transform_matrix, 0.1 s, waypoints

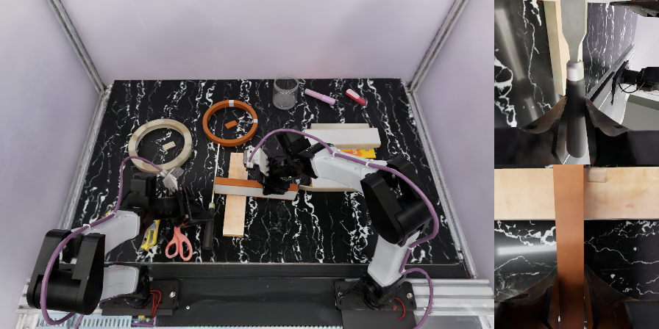R 292 -26 55, 3 68 -73, 100 -5 -1, 22. L 197 137 65, 31 -82 -48, -4 -52 85, 19. Camera -174 7 949, 52 2 -85, 1 -100 -2
right matrix: 0.042 0.999 0.026 0.292 0.730 -0.049 0.682 -0.026 0.683 -0.010 -0.731 0.055; gripper: 0.022
left matrix: 0.949 -0.039 0.311 0.197 0.247 -0.518 -0.819 0.137 0.194 0.854 -0.482 0.065; gripper: 0.019

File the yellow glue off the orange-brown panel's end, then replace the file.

right matrix: 0.044 0.999 0.024 0.292 0.730 -0.049 0.682 -0.026 0.682 -0.013 -0.731 0.054; gripper: 0.000
left matrix: 0.952 0.012 0.307 0.208 0.267 -0.529 -0.806 0.144 0.153 0.849 -0.506 0.057; gripper: 0.000
